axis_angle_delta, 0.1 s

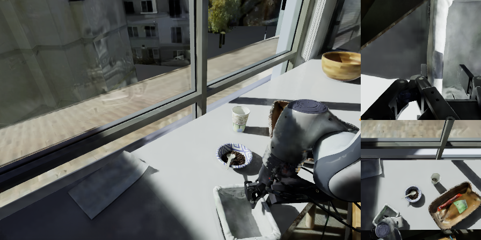R 359 138 80, 11 6 -99, 77 63 12, 46. Camera 318 566 648, 50 -66 -55, -82 -57 -5

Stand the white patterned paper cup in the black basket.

position: 0.5 -2.1 4.9; rotation: 0.05 0.57 0.82 5.9; gripper: 8.5
